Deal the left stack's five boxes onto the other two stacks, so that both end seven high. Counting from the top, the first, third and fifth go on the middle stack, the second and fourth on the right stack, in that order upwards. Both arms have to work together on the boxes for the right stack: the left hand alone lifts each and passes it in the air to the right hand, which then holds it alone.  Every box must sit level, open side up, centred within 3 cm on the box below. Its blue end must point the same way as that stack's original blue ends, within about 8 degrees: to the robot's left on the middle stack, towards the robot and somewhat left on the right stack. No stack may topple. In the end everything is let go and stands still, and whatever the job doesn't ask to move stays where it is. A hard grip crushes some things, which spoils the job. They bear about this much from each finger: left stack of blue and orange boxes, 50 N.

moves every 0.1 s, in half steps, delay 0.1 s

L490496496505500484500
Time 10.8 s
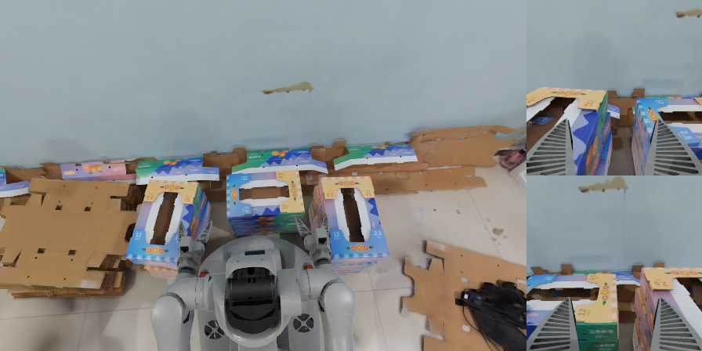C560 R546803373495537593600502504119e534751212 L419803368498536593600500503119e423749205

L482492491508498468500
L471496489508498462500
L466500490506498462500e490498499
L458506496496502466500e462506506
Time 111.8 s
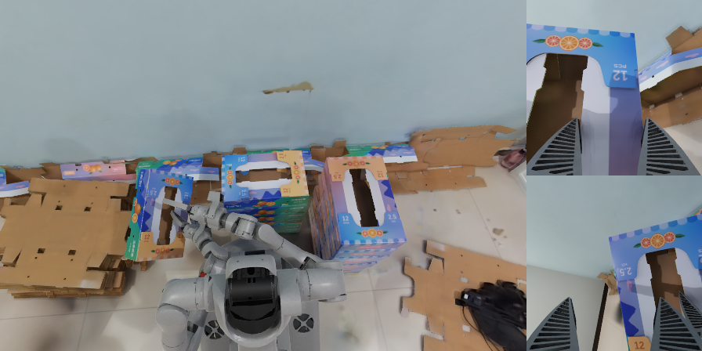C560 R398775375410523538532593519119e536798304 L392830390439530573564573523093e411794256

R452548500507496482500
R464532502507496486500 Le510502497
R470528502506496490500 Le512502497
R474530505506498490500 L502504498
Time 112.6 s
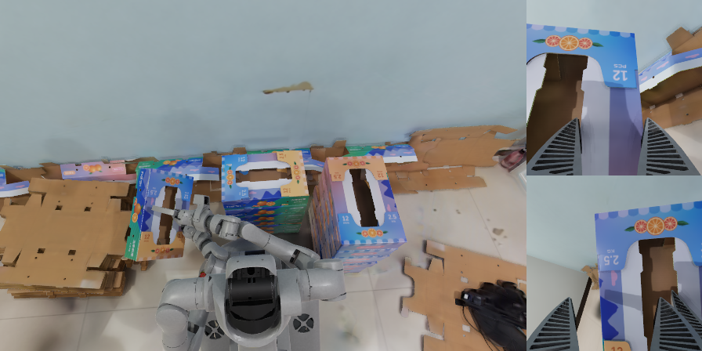C560 R386787376413533537544586526119e529795310 L392829391439529573563574523093e412794255

R490514501
R492512502502500496500
R494510502
R494510502502498496500
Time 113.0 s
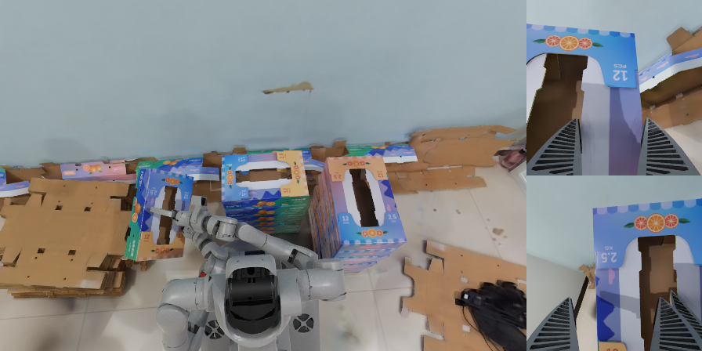C560 R385789376414534538546585527119e528795310 L392829391439529573563574523093e413794255

R494510502
R492508502502498496500
R494506500
hold
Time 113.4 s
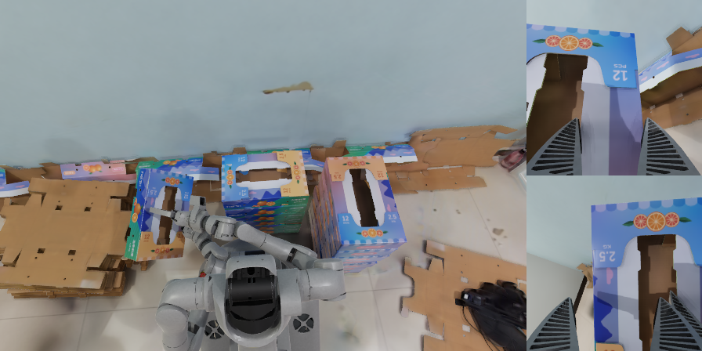C560 R383790376414535537547584528119e527794311 L392829391439529573563574523093e413794255

R500504500
R500504500
hold
hold
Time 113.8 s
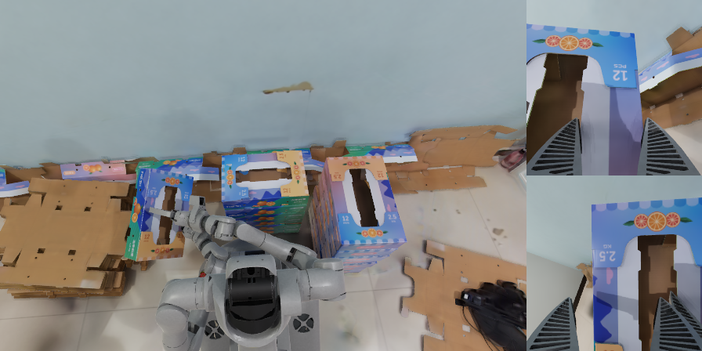C560 R383791376414536537547583529119e526794311 L392829391439529573563574523093e413794255

hold
R478508507
R457514512502502500500
R453510514
R471502511
R477502513
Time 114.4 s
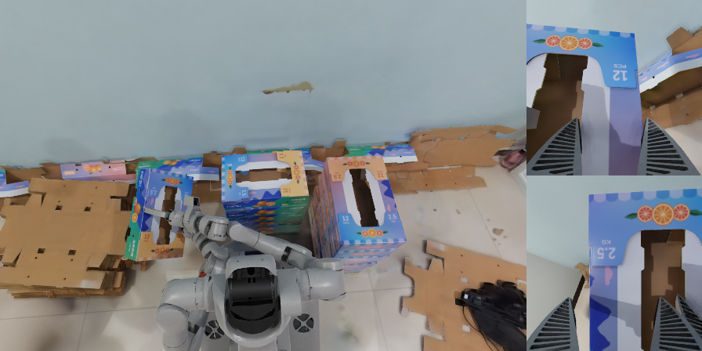C560 R377794378415536538548583529119e522793312 L392829391439529573563574523093e413794255

R477504513
R477504511
R482500509
R486500507
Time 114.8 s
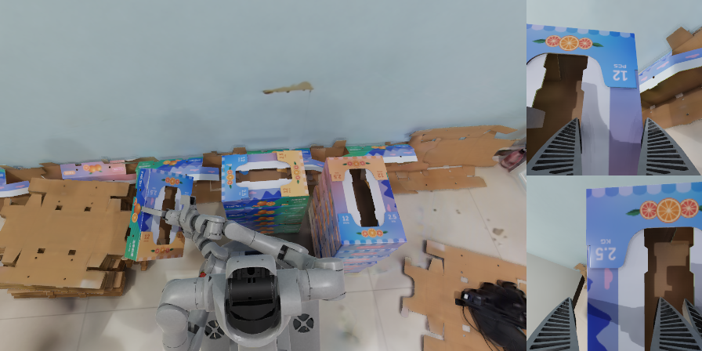C560 R372795380415536538548583529119e518791313 L392829391439529573563574523093e413794255

R490498505
R492498506
R492498508
R490500507
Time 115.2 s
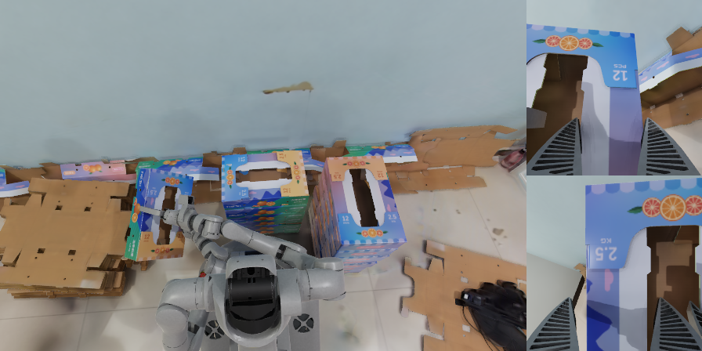C560 R370796381415536538548583529119e517790313 L392829391439529573563574523093e413794255

R490500505
R492498506
R496496504500500500494
R498496504500500500494
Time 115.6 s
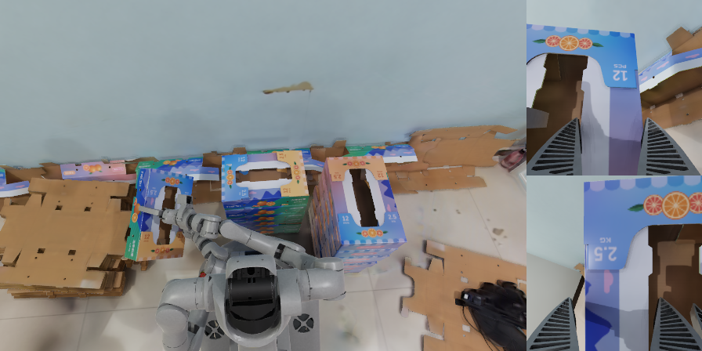C560 R369796381415536538548583529117e516790314 L392829391439529573563574523093e413794255

R500498502500500500488
R500500500500500502488
R500500500500500502488
R500500500500500500488
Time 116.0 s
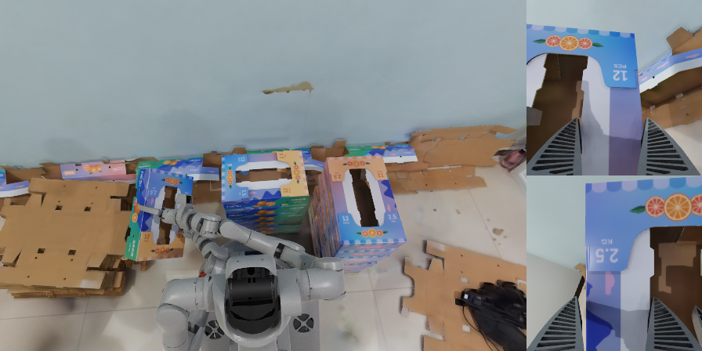C560 R369796382415536538548583530098e516789314 L392829391439529573563574523093e413794255

R500500500498502500488
R500498500500500500488
R500498498500500502488
R500498498500500502494
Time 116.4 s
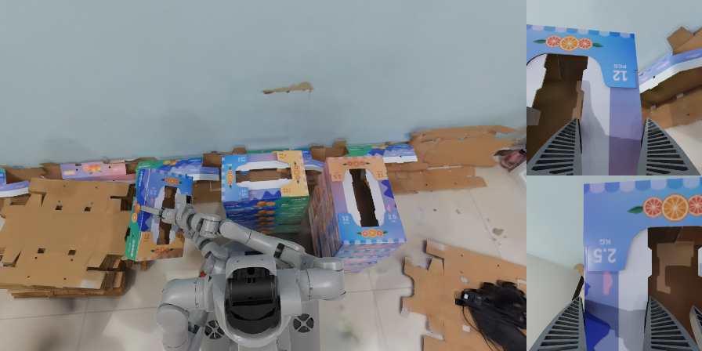C560 R369796382415536538548583529092e516789314 L392829391439529573563574523093e413794255

R500498498500500500494
R500498500500500500494
R500498500500500500504
R498498500
R498498500
L502502500500500500528
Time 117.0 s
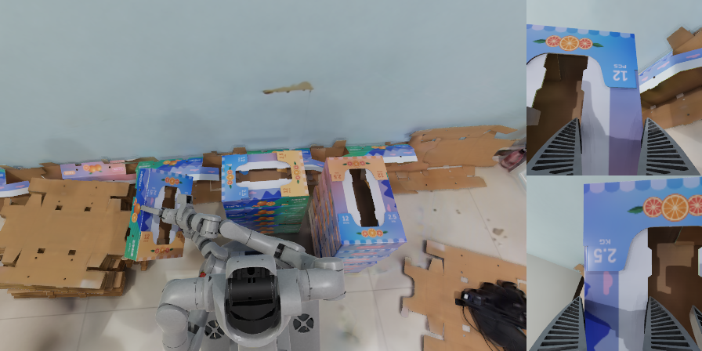C560 R369796382415536538548583529092e516790314 L392829391439529573563574523092e413794255

R500500500 L502502500500500500528
R500500500 L502502500500500500519
hold
hold
